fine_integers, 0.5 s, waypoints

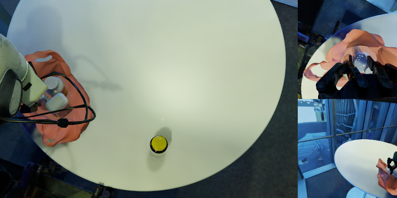R 398 138 106, 0 0 -100, 90 44 0, 44. Camera 260 -244 1025, 25 9 -96, 35 -94 0
39848,13776,10639,-16679,-26587,46,4369

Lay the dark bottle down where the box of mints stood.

39312,11368,15271,-17208,-25728,-265,8379
